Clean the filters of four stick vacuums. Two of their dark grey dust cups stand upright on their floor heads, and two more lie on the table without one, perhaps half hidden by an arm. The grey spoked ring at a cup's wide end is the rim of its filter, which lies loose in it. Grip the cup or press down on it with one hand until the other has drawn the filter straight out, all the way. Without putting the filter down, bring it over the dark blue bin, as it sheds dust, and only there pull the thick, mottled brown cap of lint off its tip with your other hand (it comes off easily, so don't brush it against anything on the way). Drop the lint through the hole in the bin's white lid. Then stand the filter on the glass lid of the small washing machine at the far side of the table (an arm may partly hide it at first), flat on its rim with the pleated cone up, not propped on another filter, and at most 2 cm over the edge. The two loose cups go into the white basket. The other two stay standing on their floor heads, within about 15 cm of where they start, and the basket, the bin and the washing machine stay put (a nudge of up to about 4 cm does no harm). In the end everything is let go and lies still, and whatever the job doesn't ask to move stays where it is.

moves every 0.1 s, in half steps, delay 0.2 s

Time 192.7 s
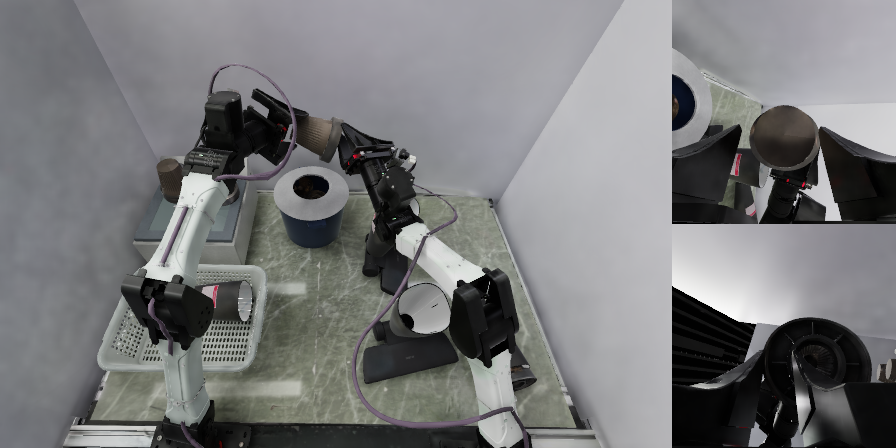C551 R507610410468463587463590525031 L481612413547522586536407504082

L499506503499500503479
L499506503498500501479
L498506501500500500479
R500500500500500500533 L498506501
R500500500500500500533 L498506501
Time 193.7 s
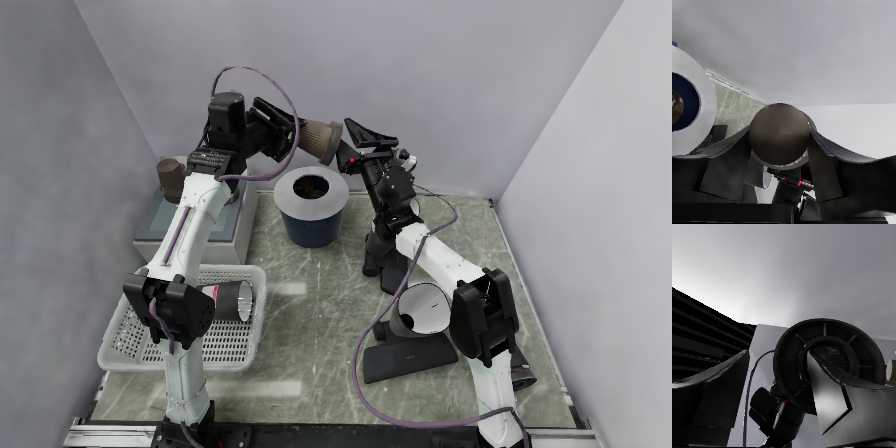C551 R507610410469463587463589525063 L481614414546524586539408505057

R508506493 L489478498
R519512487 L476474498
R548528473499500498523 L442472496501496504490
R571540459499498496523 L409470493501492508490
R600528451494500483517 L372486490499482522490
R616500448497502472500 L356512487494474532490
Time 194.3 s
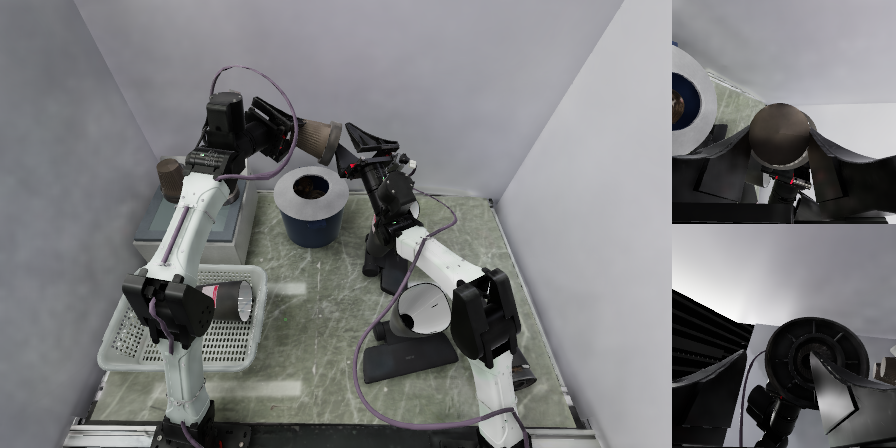C551 R508616409468465588464590523077 L479613414546524586539408505057

R612490445491500455500 L358530474487470542490
R600502445485498437500 L361530463486468547490
R584544448473496427500 L360526454488466551490
R576590455462494420500 L355528452488464553490
R573632459453494417500 L351532453487462555490
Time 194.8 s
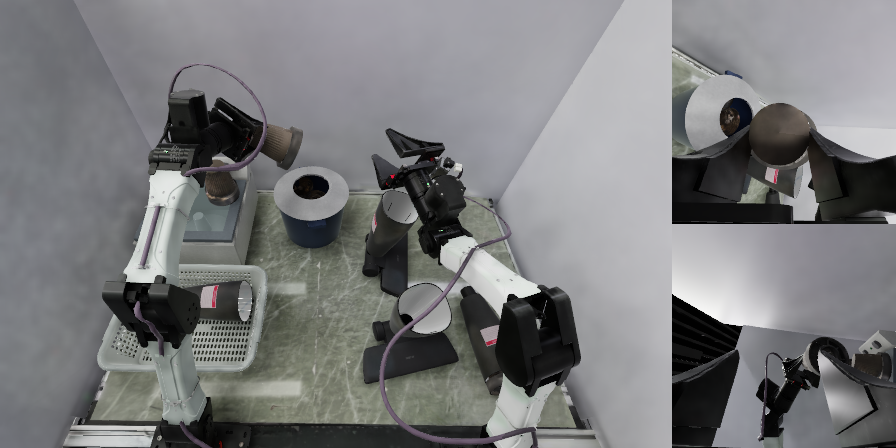C551 R531613402466473590481596521085 L455618414527535590553417517057

R573654459448494416500 L352534455485462556490
R574664450447492419500 L352536457483462556490
R574660439448488421500 L352536455479464558490
R576656430449486424500 L352536451477464558490
R576652424448482427500 L351534447477462558490
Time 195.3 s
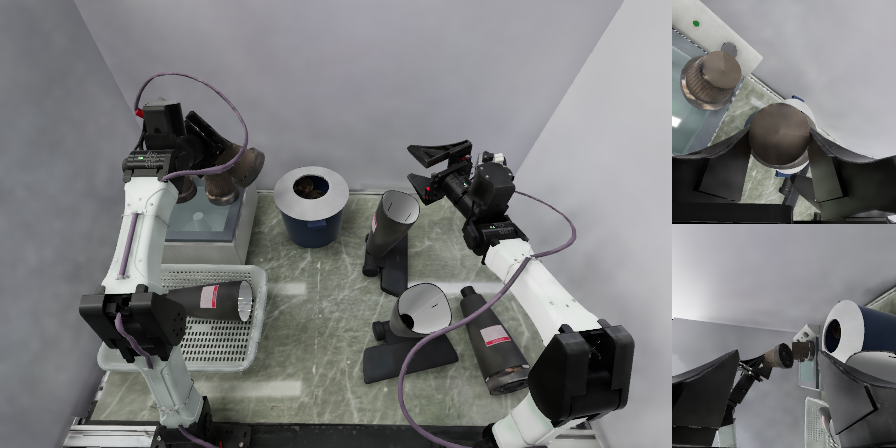C551 R549625395462509592527596501085 L429628408494548588572441537057

R572646419449480431500 L352534442477462556490
R570636415450476433500 L352530442477462556490
R567624412453472436500 L351524447477464556490
R567616410454470439500 L352520449479464556490
R567622410453468442500 L363524451479466551490
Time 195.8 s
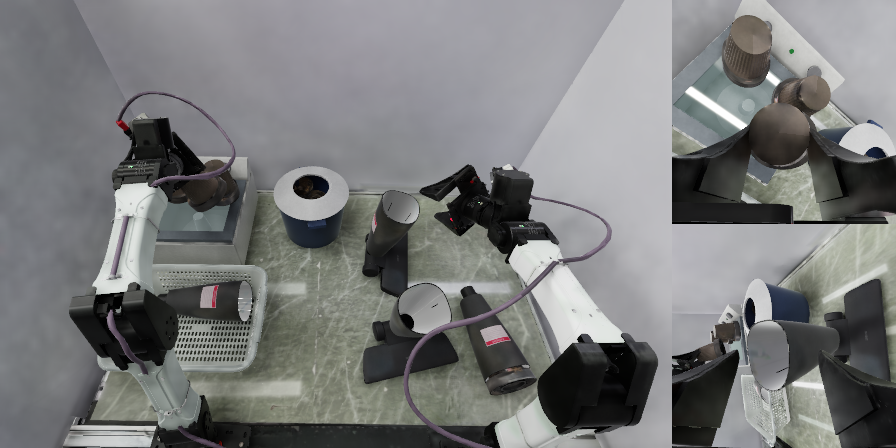C551 R562646385465545582559579482085 L408640402466555576577470557057

R567630410449468443500 L375528454482468546490
R569634411445466445500 L405526462489474535490
R574640412442466446500 L432522472497480528490
R577638409438464449500 L455512479503486520490
R579632404437462450500 L470502485507490515490
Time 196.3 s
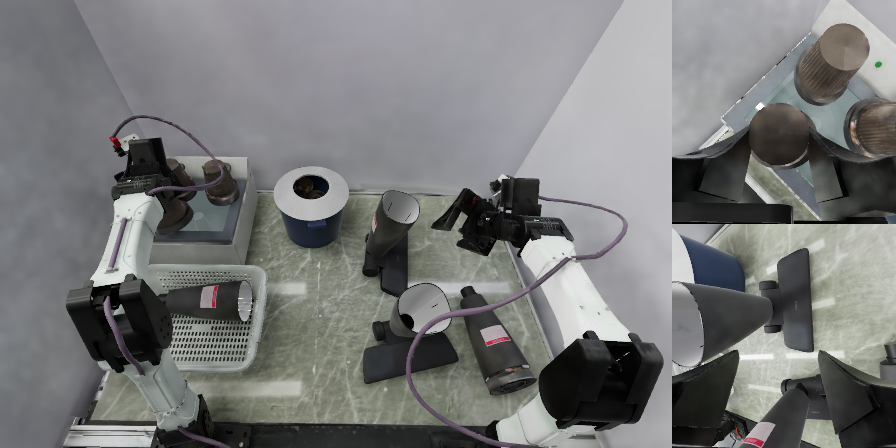C551 R574662374472571564583552479085 L389653396442555560572498570057

R581620401437460452500 L476510485503492509490
R580614399436458454500 L478518486502492506490
R580606399435456459500 L482520485499494503490
R582600398434456461500 L484524484494494502490
R572584406439460468500 L486524484492494501490
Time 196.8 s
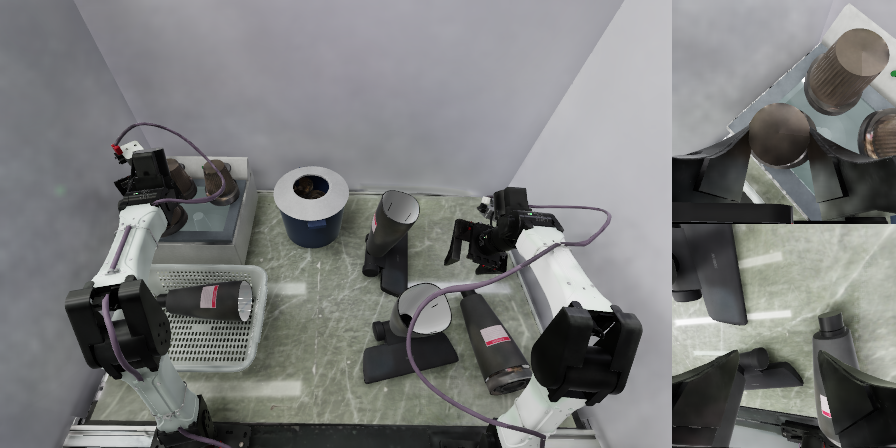C551 R586682362485592535597521486085 L386655396437547562570500572057

R563568411444464472500 L487524481491494499490
R547544427455472479500 L487524481490494497490
R534528438463478485500 L489524480490494497490
R523516450471486491500 L489524480490496497490
R517512456477490495500 L489524480490496497490
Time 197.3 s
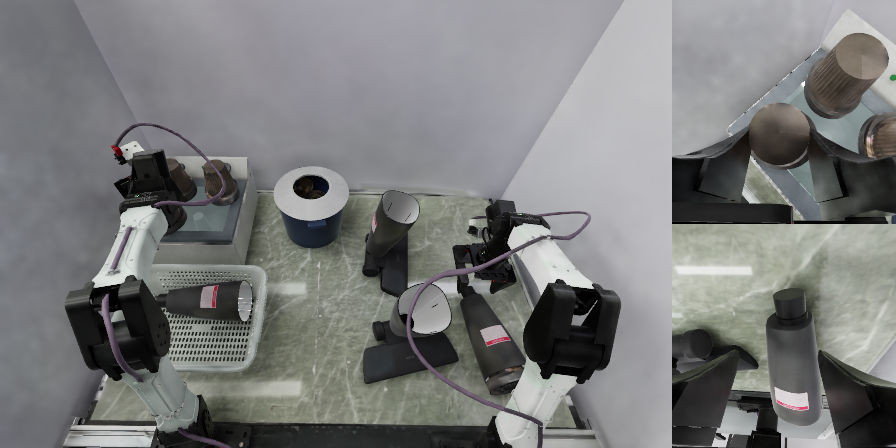C551 R597694353496599510600504502085 L385655396436546562570499572057

R511512458478494497500 L489524480490496497531
R509512459478496499500 L490524482489496498531
R507512459478498499500 L490522484490496497528
R506512460478498499500
R505510465481498500500 L505490509
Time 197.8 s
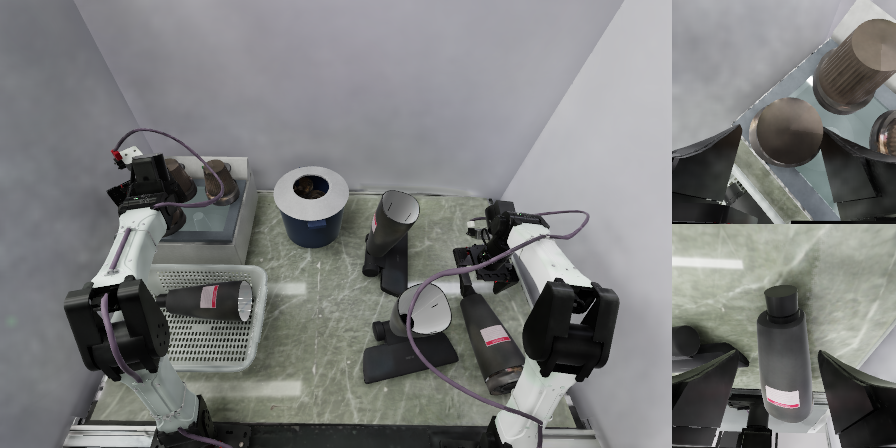C551 R598695352499600507600501506085 L383659393436550558568503573087

R503506472485498501500 L504488511
R500502481492498501500 L504488511
R499500490 L504488511
L503488509
L503488509
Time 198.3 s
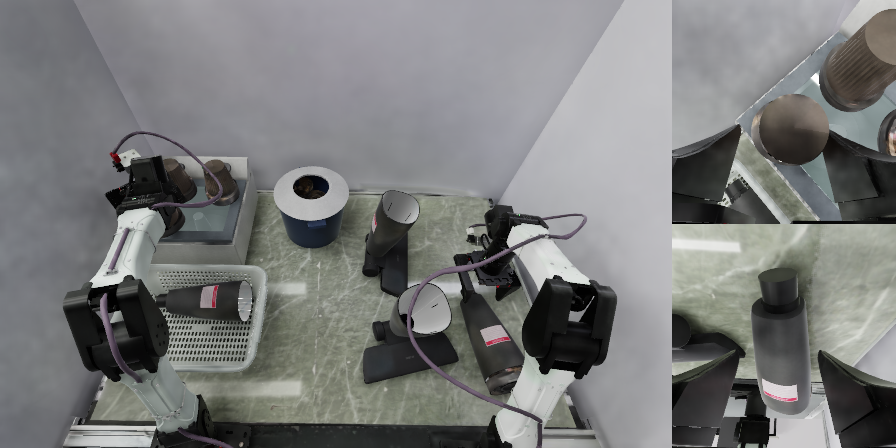C551 R599696348499600499600501507085 L383659392436551557568503573087

L503488509
L501490508
L500494506
hold
hold
